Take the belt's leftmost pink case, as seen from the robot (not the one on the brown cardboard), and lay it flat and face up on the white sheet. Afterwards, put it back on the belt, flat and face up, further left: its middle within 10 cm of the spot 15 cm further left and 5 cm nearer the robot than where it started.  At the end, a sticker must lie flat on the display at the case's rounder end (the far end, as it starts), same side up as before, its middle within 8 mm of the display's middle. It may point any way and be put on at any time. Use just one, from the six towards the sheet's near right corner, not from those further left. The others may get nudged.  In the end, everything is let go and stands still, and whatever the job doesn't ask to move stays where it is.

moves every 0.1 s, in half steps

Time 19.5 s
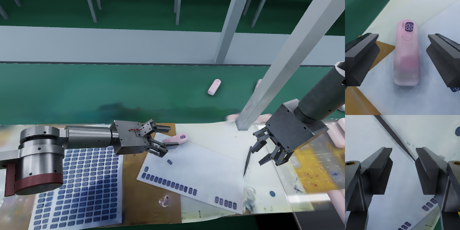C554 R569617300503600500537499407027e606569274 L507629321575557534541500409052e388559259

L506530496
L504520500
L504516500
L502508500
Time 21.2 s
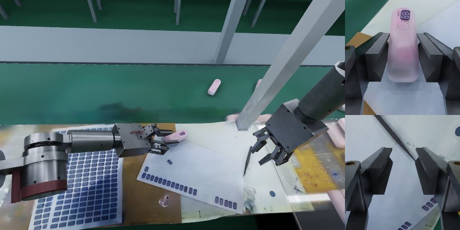C554 R569617300503600500537499407027e606569274 L508630321574557536544500410029e389564256

L487462511500490500490
L477454520500486500490
L446460548502478500490
L421472573502472500490
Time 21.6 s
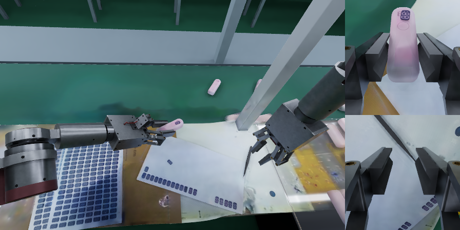C554 R569617300503600500537499407027e606569274 L501621327569557545555499417029e386565253

L406490584500468500490
L404500585500468500490
L404506583500468502490
L406506586500468502490
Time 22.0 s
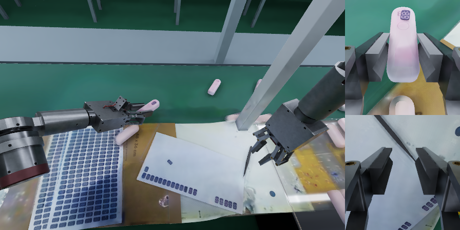C554 R569617300503600500537499407027e606569274 L481621346556557560574499432029e383566250

L408514584500470500490
L412522582500470500490
L434540560500482500490e514524497
L459554539e514516501
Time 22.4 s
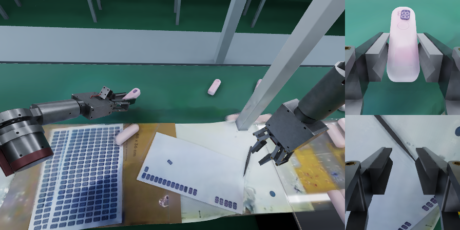C554 R569617300503600500537499407027e606569274 L465625360545557569584500445029e384569249

L479552521
L487540511
L494530506
L496526504
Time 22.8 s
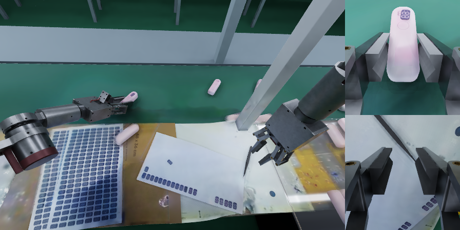C554 R569617300503600500537499407027e606569274 L461635363545557569584499446029e386571249

L498518502
L500512502
L500506502
hold
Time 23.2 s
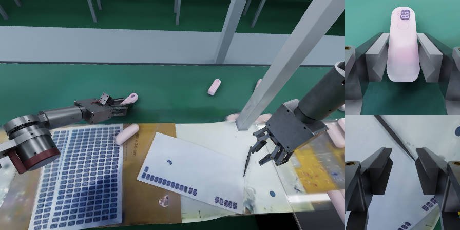C554 R569617300503600500537499407027e606569274 L461637364545557569584499446029e387571249

hold
hold
L500500500500500500533
L500500500500500500533
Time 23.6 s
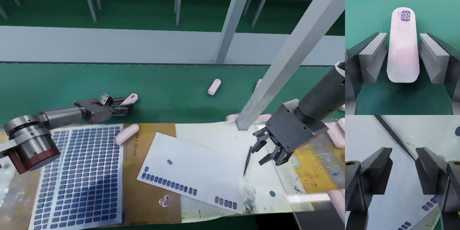C554 R569617300503600500537499407027e606569274 L461637364545557569584499446045e387571249

L500500500500500500525
L500500500500500500507
hold
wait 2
L498490498
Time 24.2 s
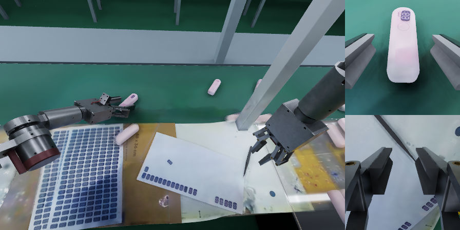C554 R569617300503600500537499407027e606569274 L461637363545557569584499446060e387571249

L496482496
L495472492
L491464491
L483450481
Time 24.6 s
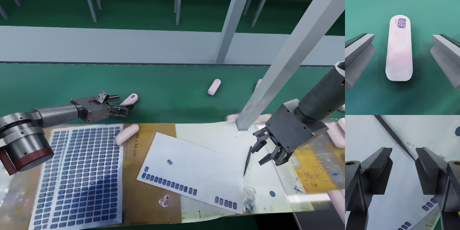C554 R569617300503600500537499407027e606569274 L461631361545557568584499445060e383569248

L476436470
L472442470
L474454472
L483476485
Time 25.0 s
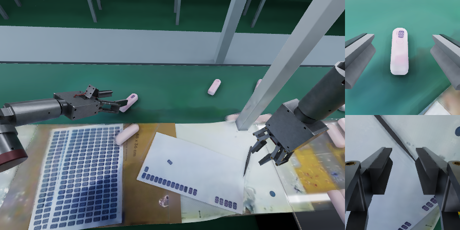C554 R569617300503600500537499407027e606569274 L457620355546557569584499445060e377564244

L490494495
hold
hold
hold
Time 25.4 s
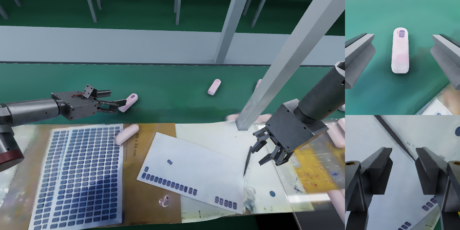C554 R569617300503600500537499407027e606569274 L456619355545557569584499445060e376563244

hold
hold
hold
hold
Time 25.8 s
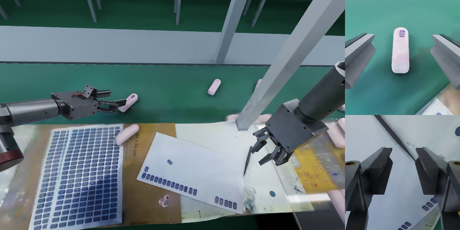C554 R569617300503600500537499407027e606569274 L456619355545557569584499445060e376563244

hold
hold
hold
hold
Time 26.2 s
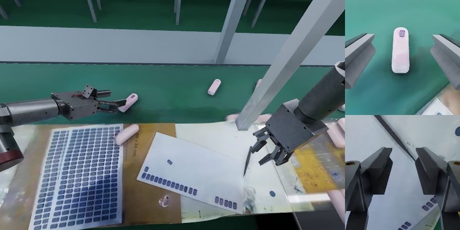C554 R569617300503600500537499407027e606569274 L456619355545557569584499445060e376563244

hold
hold
hold
hold
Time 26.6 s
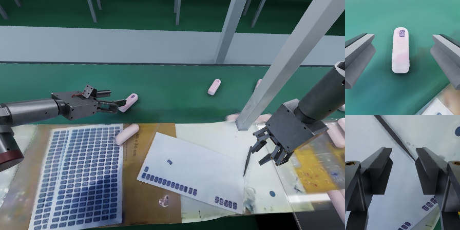C554 R569617300503600500537499407027e606569274 L456619355545557569584499445060e376563244

done
